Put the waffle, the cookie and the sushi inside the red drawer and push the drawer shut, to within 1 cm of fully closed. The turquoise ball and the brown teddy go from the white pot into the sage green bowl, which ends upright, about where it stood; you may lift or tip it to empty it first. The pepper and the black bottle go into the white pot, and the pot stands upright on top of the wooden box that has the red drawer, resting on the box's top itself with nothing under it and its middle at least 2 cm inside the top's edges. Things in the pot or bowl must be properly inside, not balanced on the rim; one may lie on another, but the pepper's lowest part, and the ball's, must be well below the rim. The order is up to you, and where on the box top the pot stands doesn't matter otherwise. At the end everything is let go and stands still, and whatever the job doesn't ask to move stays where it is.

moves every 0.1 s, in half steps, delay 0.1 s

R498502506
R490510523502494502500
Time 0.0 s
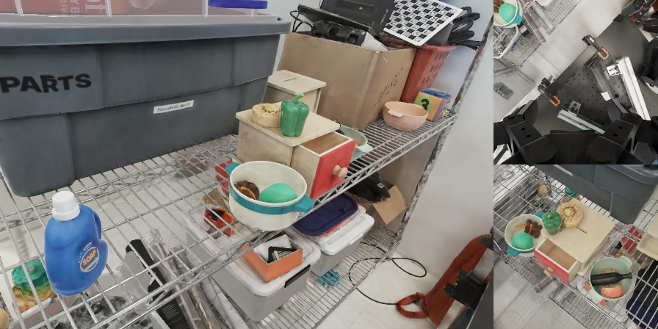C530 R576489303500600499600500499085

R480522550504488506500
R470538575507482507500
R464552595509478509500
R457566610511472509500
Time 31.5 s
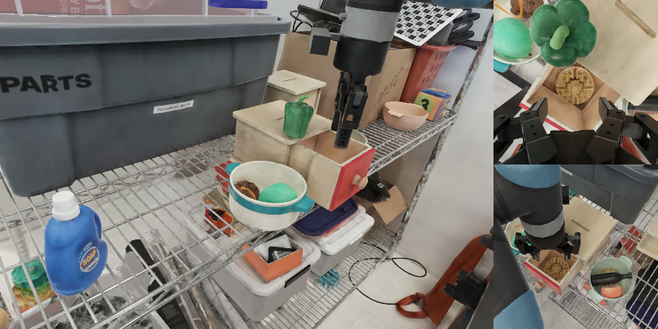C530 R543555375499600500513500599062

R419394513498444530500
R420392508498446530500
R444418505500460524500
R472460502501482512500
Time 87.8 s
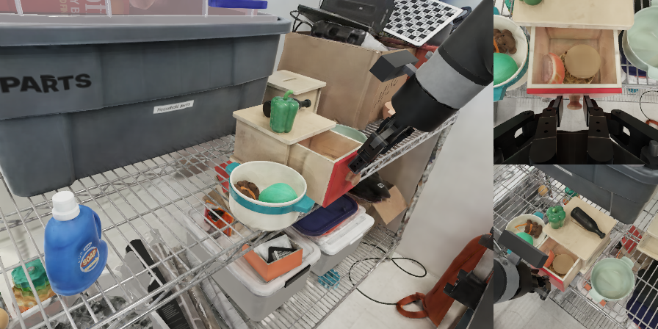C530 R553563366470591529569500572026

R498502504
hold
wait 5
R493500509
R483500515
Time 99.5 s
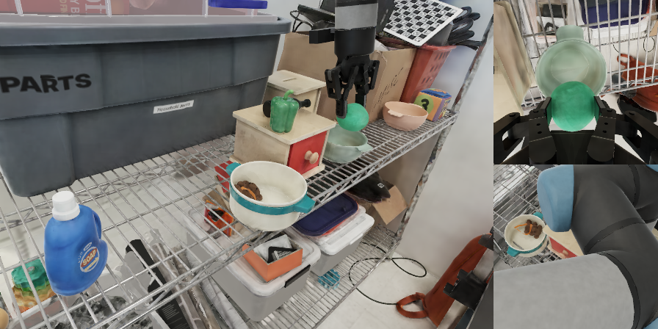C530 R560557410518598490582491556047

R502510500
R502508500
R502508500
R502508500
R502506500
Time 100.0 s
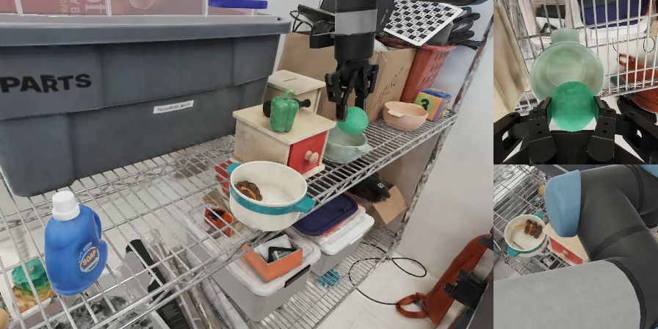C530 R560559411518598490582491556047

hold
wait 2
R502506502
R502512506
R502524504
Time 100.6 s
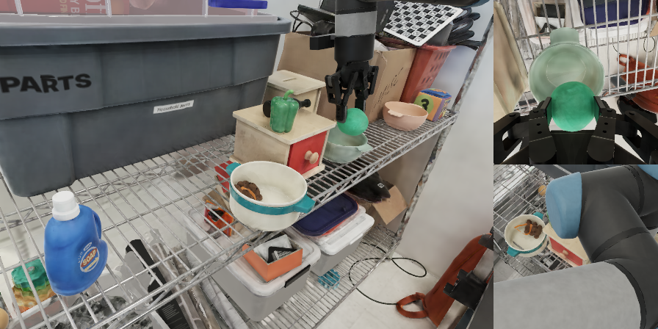C530 R561560411518598490582491556047

R500530504
R500534500
R500534500
R500534500
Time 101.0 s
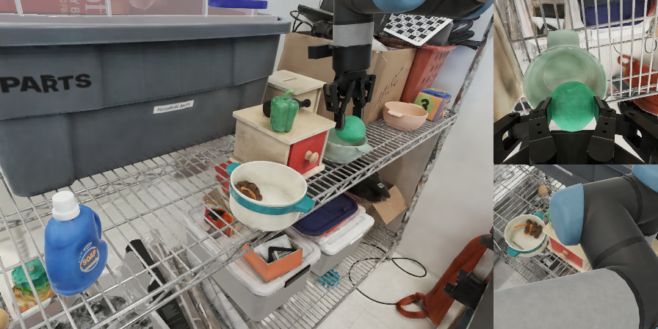C530 R561565412518598490582491556047

R500534500
R500534498
R500532498
R500520498
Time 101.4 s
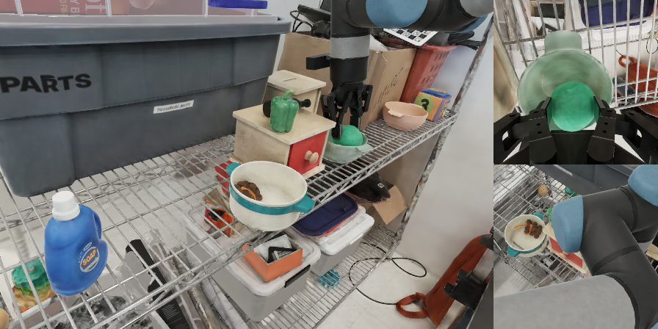C530 R561570412518598490582491556047

R500510498
R500502498500500500519
R500500498500500500519
R500500498500500500519
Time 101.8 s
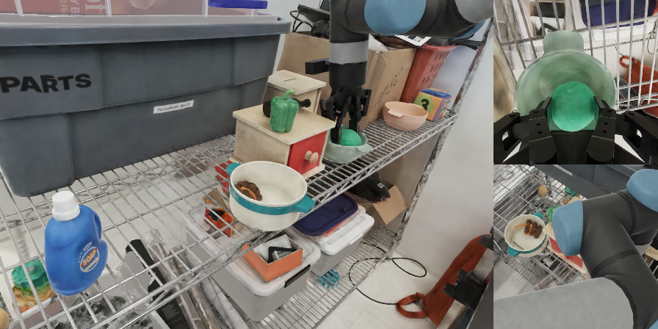C530 R561572412518598490582491556052

R500500498500500500509
hold
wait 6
R500484502
R500472502
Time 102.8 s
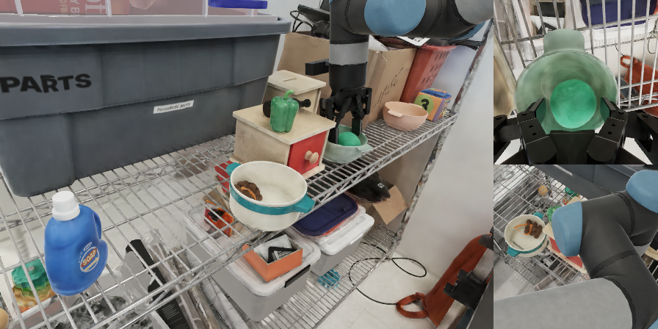C530 R561572412518598490582491556066

R500446494502496502490
R499428488504492506490
R501414460511480515490
R501414438516472523500
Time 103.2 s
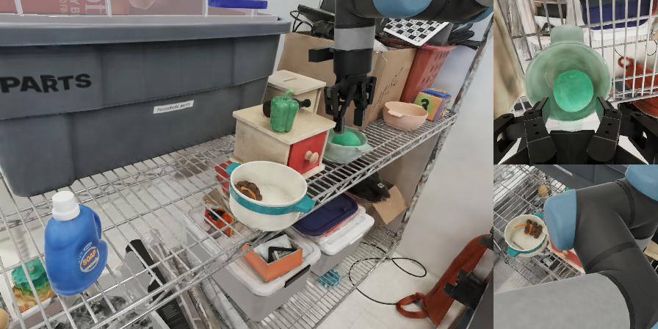C530 R561563410517598492580492559056

R501414418518466527500
R500412420518468527500
R501416416516466527500
R501416418518466527500
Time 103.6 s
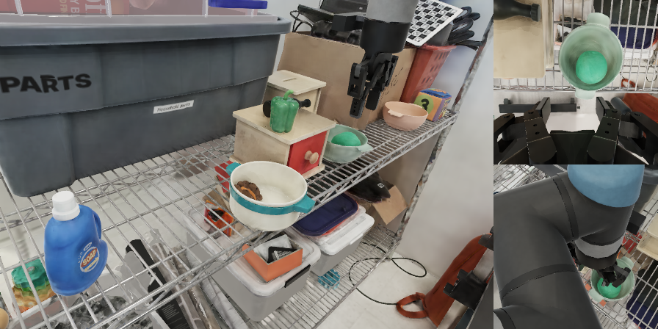C530 R561549396501600504568496573056

R501416416518466527500
R501416418518466527500
R503416415516466527500
R503416415516466527500
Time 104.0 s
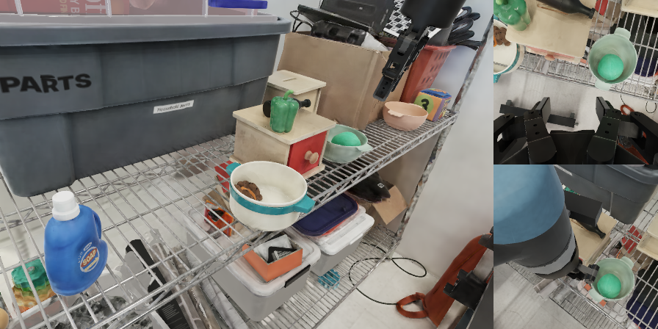C530 R561534380483598513551498586056

R502444446511480517500
R500474478507490507500
hold
hold
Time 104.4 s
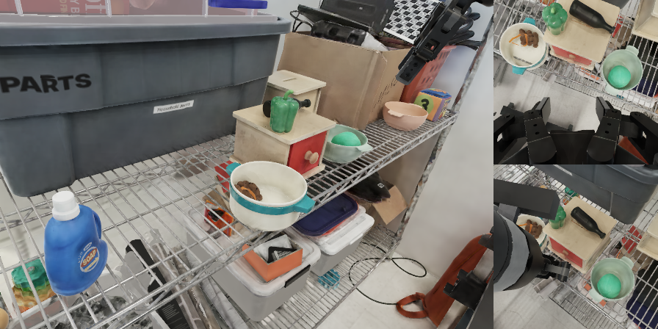C530 R561525371472595516541496591056

R472516500
R401554492
R313604469
R258638437500496502500
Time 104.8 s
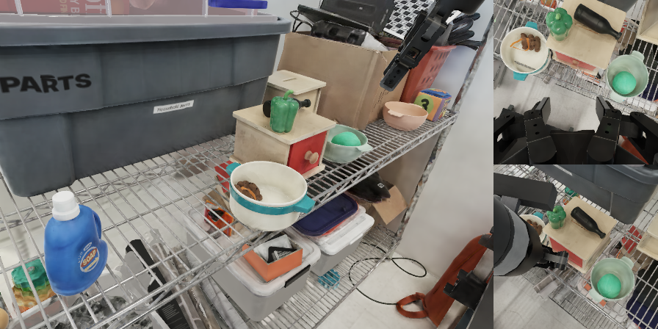C530 R551531371472595516541496591056

R264640413
R329604424500496504500
R416552459
R477514490
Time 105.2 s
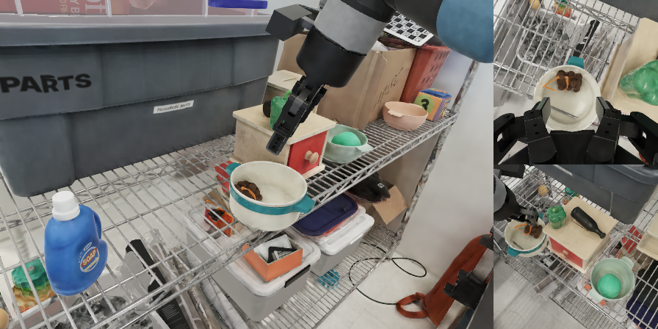C530 R515552357470594516539497592056

hold
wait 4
R500512500
R498524500502500500500
R498534502504502498500
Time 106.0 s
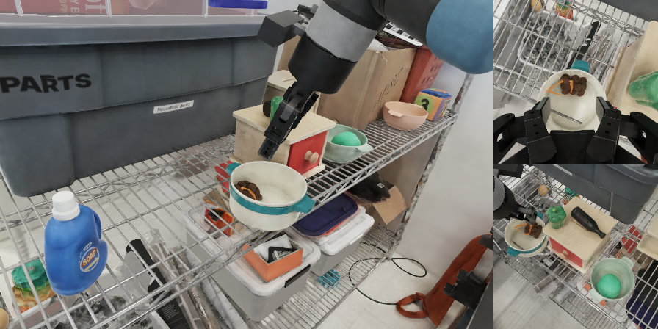C530 R513554357470594516539497592056

R498536500
R500530500
R500530498
R500532498502500500500
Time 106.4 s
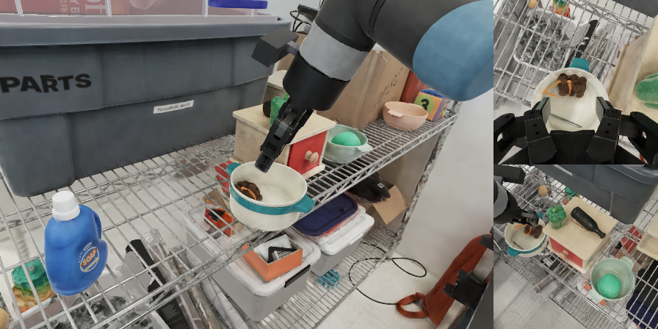C530 R513559358471594518540495592056

R500538498
R500538498
R500530498502500498500
R496530500
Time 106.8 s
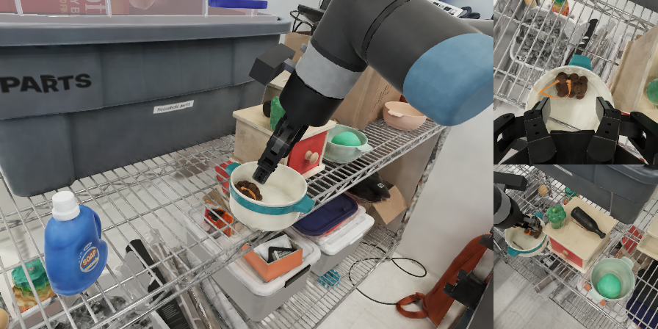C530 R513565358471594519540494592056

R494530500
R492536503
R492532505
R491532507
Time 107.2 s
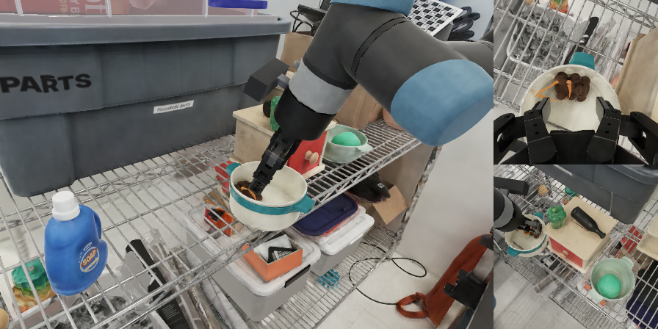C530 R512570358472594520540493592056

R491532507
R492526505
R494522502
R494518502
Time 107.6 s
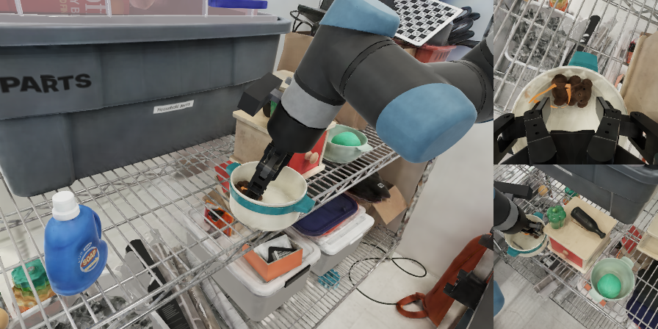C530 R510575359472594520540493592056

R494514502500500500493
R496506502500500500493
R500500500500500500493
hold
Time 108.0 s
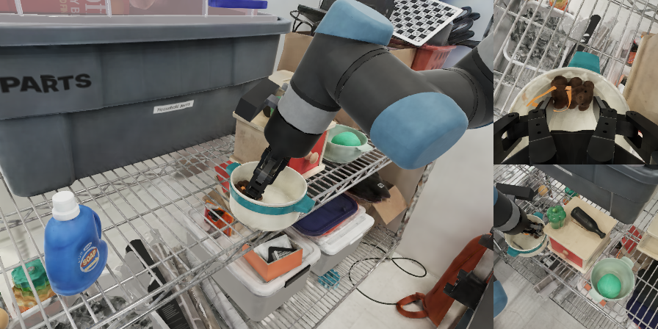C530 R509577360472594520540493592049

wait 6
R498502500
R498506500
R498508500
R498508502
R498506502500500500489
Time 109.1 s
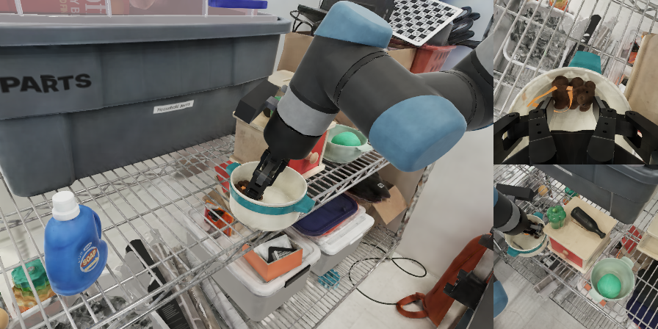C530 R509578360472594520540493592048

R498504502500500500489
R500502500500500500490
R500502500500500500495
R500502500500500500495
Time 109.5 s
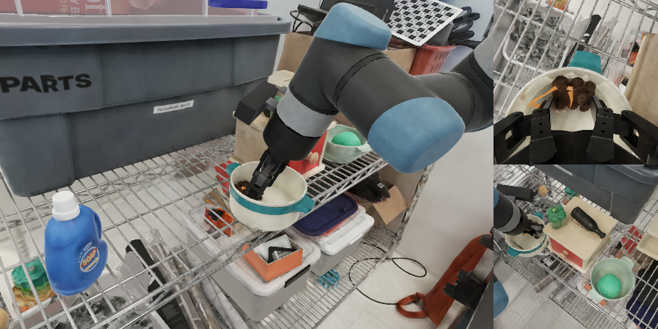C530 R509578360472594520540493592042

R500502500500500500495
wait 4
R502488498
R504476498
R507448493
R511428493
R525406492
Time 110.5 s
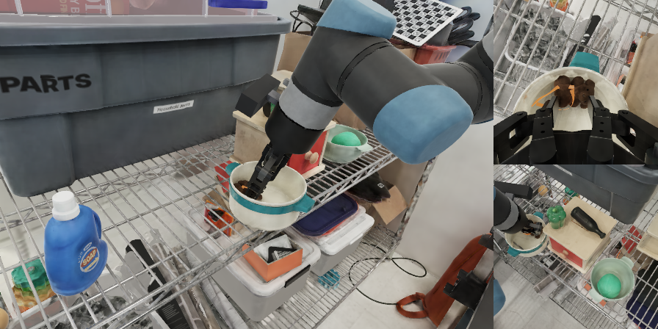C530 R510574359472594519540493592037

R538398493
R560400497
R500500500
R500500500
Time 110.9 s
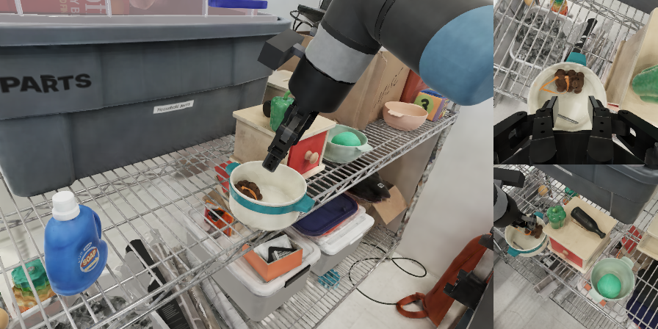C530 R516558358472594520540493592037

R486512497
R516466499
R502494500
R500496500
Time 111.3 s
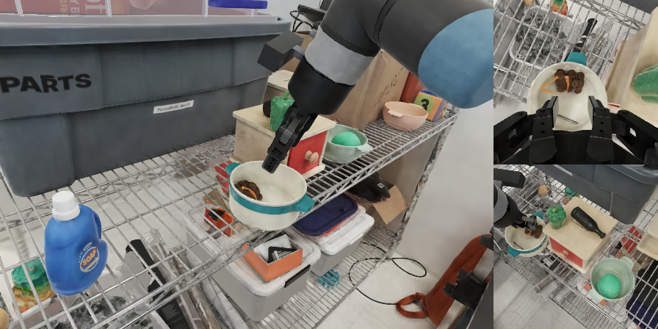C530 R515559358472594520540493592037

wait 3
R500500500500500500517
R500502500500500500517
R498504500500500502516
R498506500
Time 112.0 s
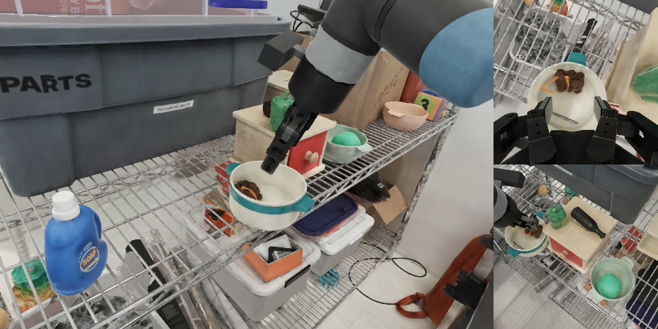C530 R515559358471594520540493592052

R498508498
R500510498500498502500
R500512498
R500514498
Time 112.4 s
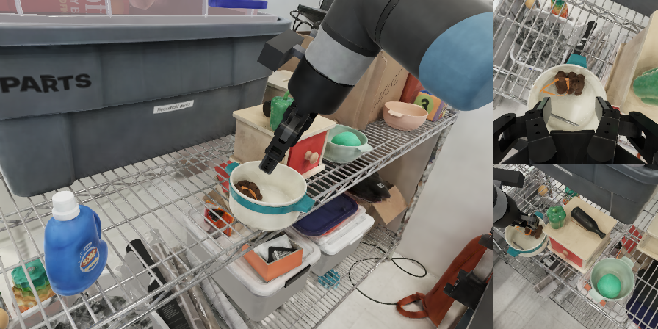C530 R515559358470593520539493592054

R500514498
R500512496500500502500
R500512496
R500512496
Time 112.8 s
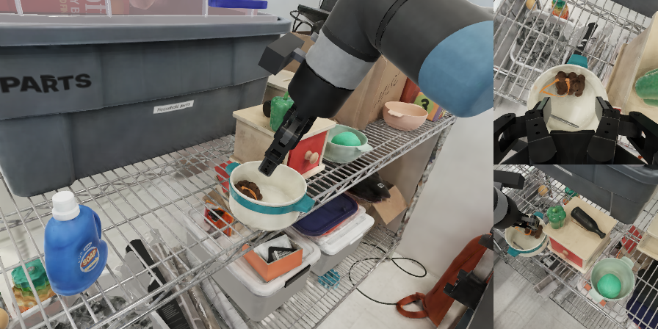C530 R514560358469593521539493592054

R500514498
R500514498500500502500
R498514498
R498512498
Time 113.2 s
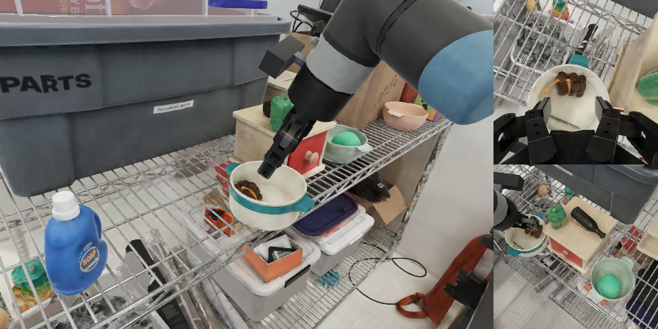C530 R514561358468592521539493592054

R498512498
R500512498500500502500
R498512498
R498512498502498502500
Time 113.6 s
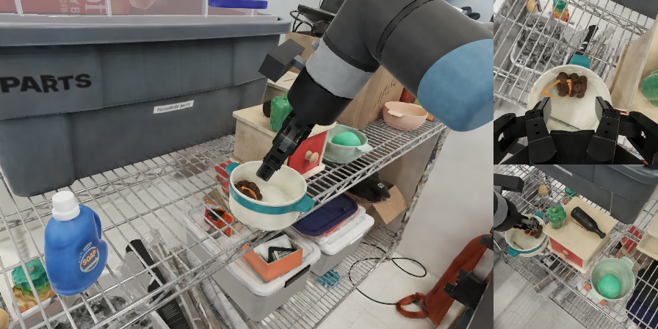C530 R514562358467592521539493592054

R498512498
R500512498
R500512496
R498512496500500502500
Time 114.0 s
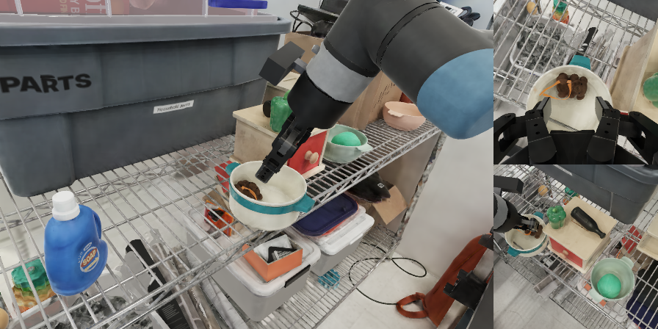C530 R513563358466591522538492592054

R498512496
R498514498
R500514498
R500514498
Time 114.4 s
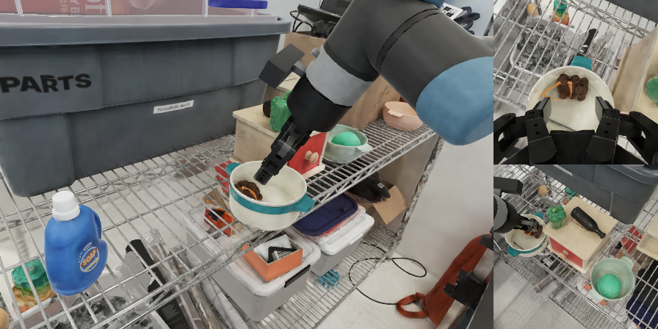C530 R513564358465591522538492592054

R500512500
R498512500
R498512500
R498512500
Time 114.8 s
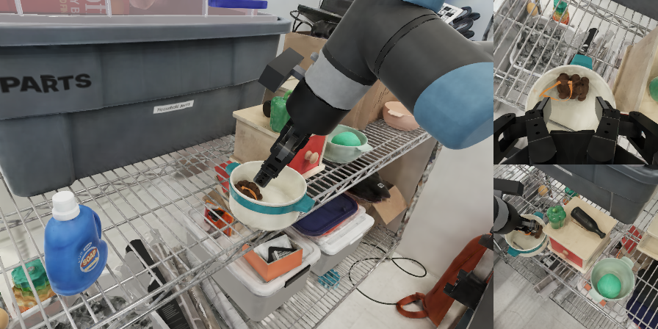C530 R513565358465591522538492592054

R498512500
R498510502
R496510502
R496510502
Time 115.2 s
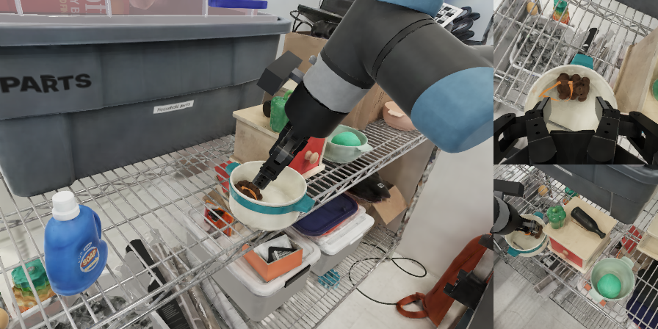C530 R513566358465591522538492592054

R498512500
R498510502
R498510502
R498510502
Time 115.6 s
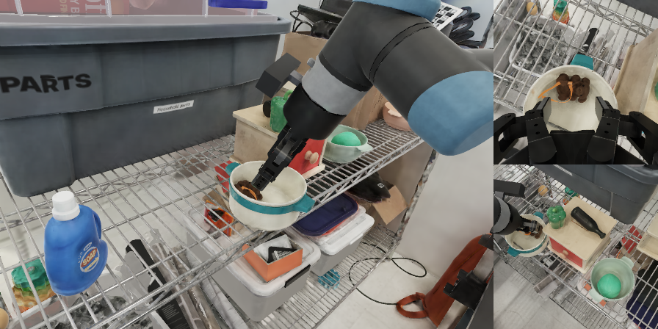C530 R512567358465591522538492592054

R498512500
R496512500
R496512500
R496510502
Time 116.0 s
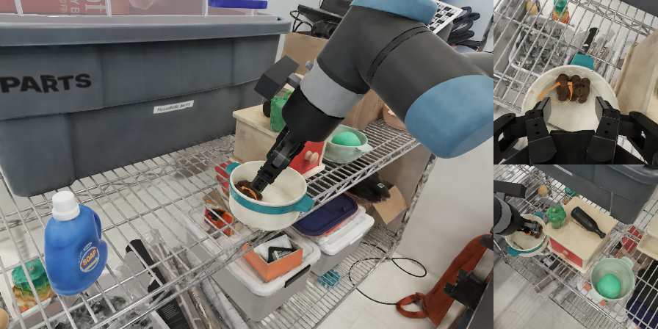C530 R512568358465591522538492592054

R498510502
R498510502
R498510500
R496510502
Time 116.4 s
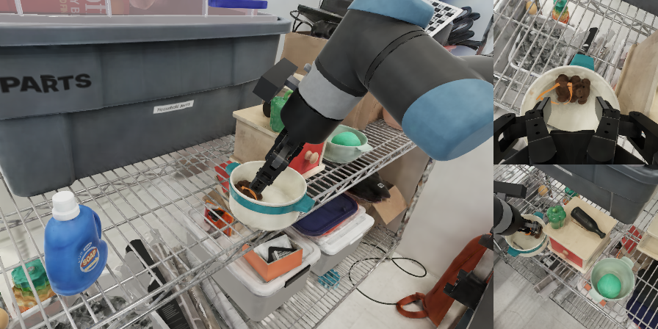C530 R512569358465591522538492592054

R496510502
R498510502
R498510500
R498510500
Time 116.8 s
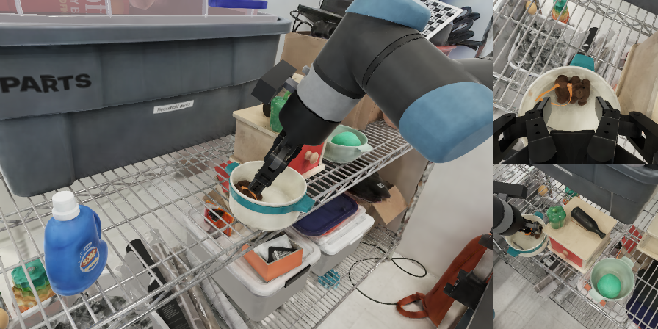C530 R511570359465591522538492592054

R498510500
R498510502
R496510502
R496512502
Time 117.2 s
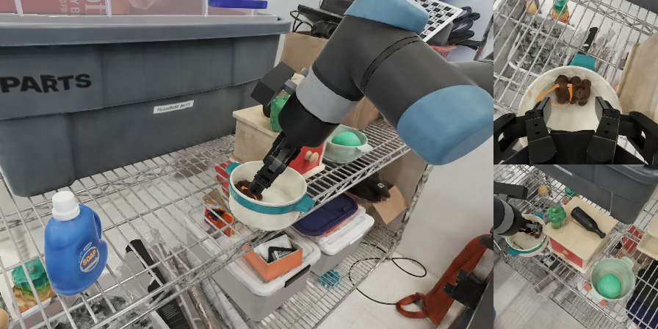C530 R511570359465591522538492592054

R496512500
R498512500
R498510502
R498510502
